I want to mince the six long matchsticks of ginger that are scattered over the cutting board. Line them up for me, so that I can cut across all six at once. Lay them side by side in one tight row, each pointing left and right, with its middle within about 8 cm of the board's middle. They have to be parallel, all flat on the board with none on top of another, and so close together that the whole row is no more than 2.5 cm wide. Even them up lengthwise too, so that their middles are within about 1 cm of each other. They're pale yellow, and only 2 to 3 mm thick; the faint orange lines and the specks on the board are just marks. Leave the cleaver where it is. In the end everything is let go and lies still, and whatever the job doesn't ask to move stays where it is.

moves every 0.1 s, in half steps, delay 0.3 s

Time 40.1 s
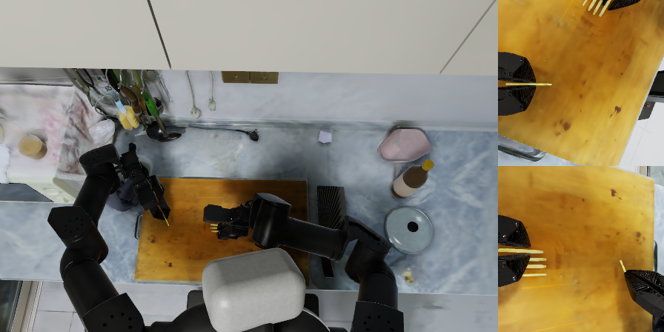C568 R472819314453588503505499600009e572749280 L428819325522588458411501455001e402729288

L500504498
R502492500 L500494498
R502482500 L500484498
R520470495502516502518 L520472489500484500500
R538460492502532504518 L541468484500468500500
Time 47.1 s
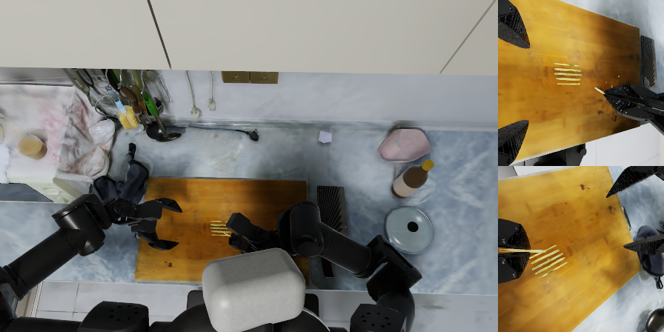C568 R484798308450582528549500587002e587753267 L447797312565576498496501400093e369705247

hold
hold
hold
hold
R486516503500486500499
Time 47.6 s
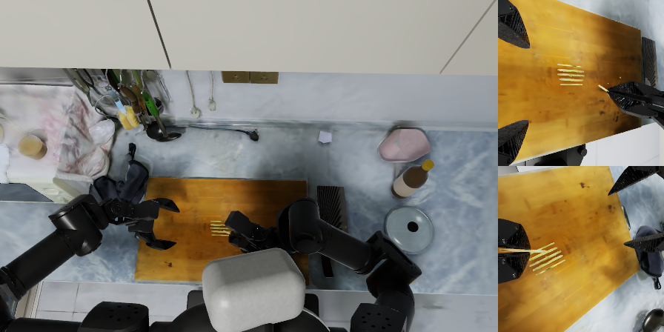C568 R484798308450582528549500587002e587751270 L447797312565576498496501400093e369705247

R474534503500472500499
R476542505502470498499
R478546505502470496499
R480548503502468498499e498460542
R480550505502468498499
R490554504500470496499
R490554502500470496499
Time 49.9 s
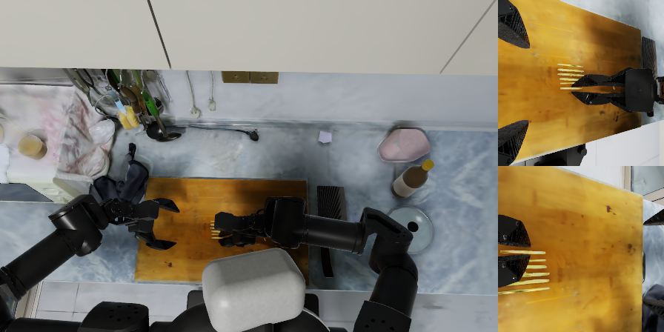C568 R473816309443582503505500600014e584739283 L447797312565576498496501400093e369705247

R493508524500500500539
R493512522500500500526
R497512516500500500516e490510496
R500514510500500500506e494512494
R498514502
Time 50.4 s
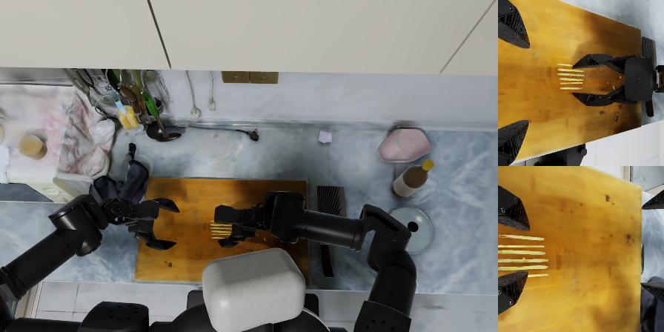C568 R472818315442582503505500600067e583739284 L447797312565576498496501400093e369705247

R498512498
R500504496500500500494
R502500498500500500494
R502498496500498500490
R504498496500498500492
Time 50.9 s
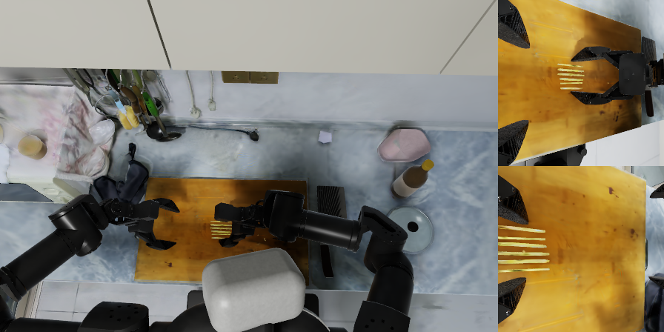C568 R472820317442582504506499600072e582740284 L447797312565576498496501400093e369705247

R504498496500500500489
R504500498500500500492
R504498498500500500486
R504498500500500498489
R504498500500500498483
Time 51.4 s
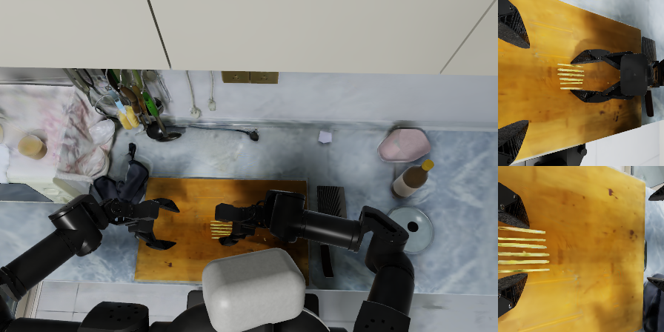C568 R473820316442581504505499600058e583740284 L447797312565576498496501400093e369705247

R504500500500500500488
R504500500500500500483
R504500500500500500488
R504500498500500500484
R504500500500500498488
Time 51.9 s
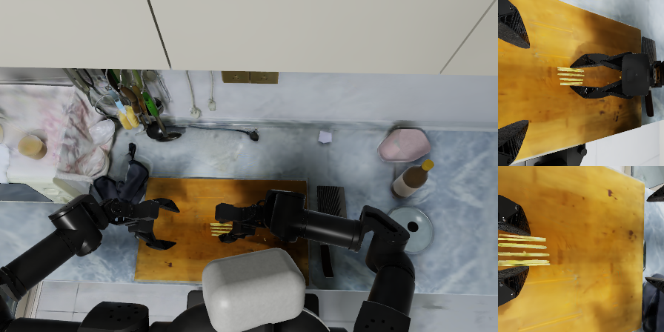C568 R473819316442581504505499600038e583740284 L447797312565576498496501400093e369705247

R504500500500500498487
R502502500500500500491
R502502500500500500494
hold
R502502498500500500509
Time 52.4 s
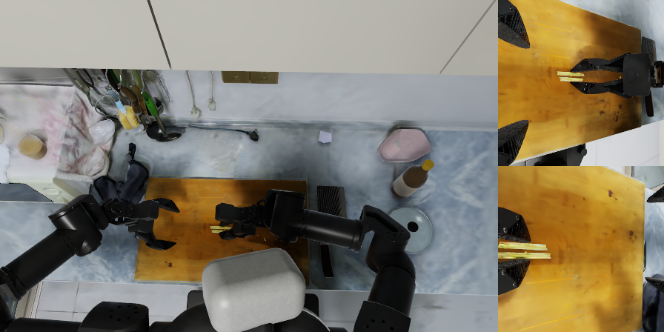C568 R473819316442582504505499600019e583739284 L447797312565576498496501400093e369705247

R502502498500500500509
R502502498500500500507
hold
hold
hold
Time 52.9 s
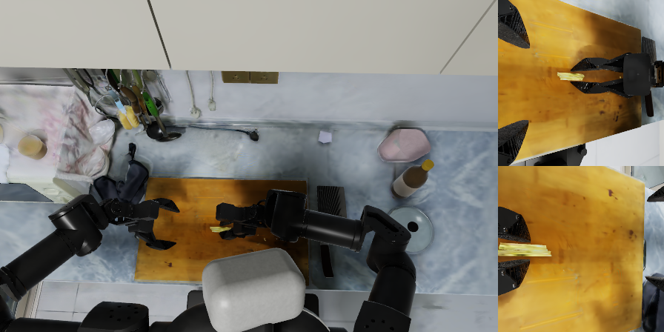C568 R474819316442582504505499600025e583739284 L447797312565576498496501400093e369705247

hold
R500488498
R500476498
R518448503500500504525
R536426508502500508525
R557420511502502510540
R560420505502500510532e575472468
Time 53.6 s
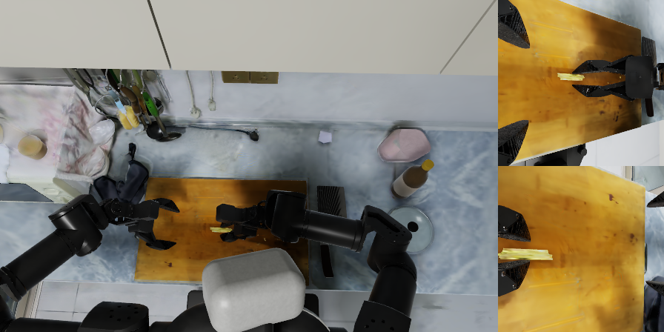C568 R475815314442582502504500600031e587738283 L447797312565576498496501400093e369705247

R554432507502500510540e565476467
R540444506502500510527
R520468503502500506517
R504484504502500502506
R494490502
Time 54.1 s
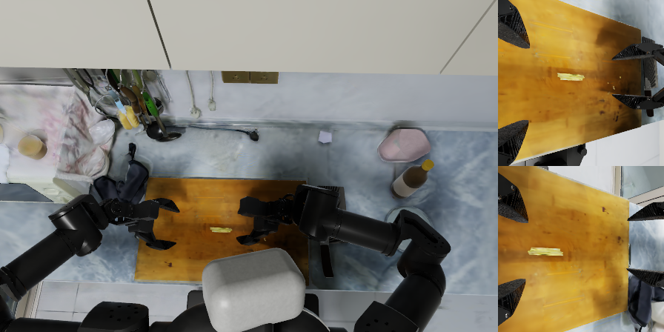C568 R490799315437577503505500600087e601732278 L447797312565576498496501400093e369705247

R494490504
R494490504
R494490506
R496494504
R498496502
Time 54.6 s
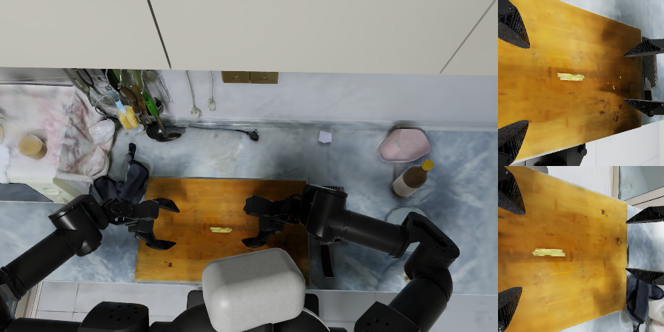C568 R491798315436577503505500600093e604730276 L447797312565576498496501400093e369705247

hold
hold
hold
hold
hold
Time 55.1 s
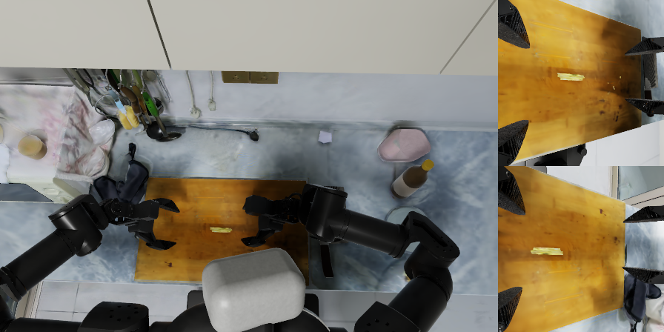C568 R490797315436577504505500600093e604730276 L447797312565576498496501400093e369705247

hold
hold
hold
hold
hold
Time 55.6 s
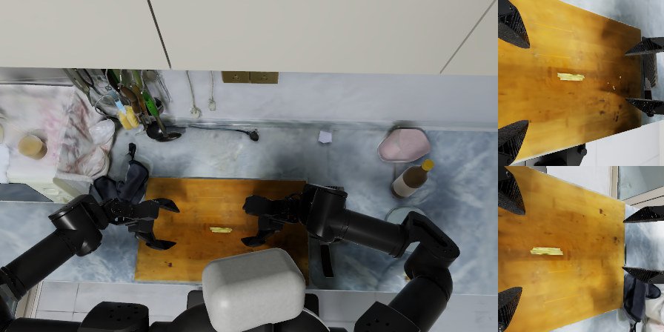C568 R490797315436577503505500600093e604730276 L447797312565576498496501400093e369705247

hold
hold
hold
hold
hold
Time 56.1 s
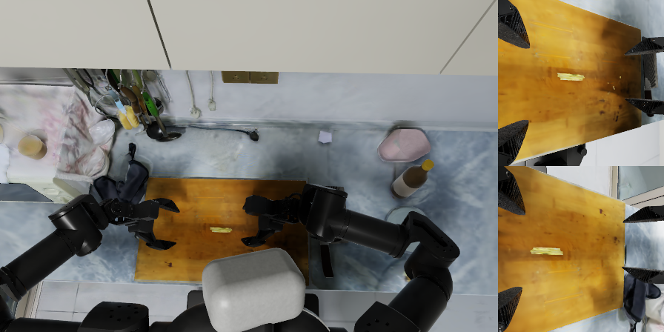C568 R490797315436577504505500600093e604730276 L447797312565576498496501400093e369705247

done
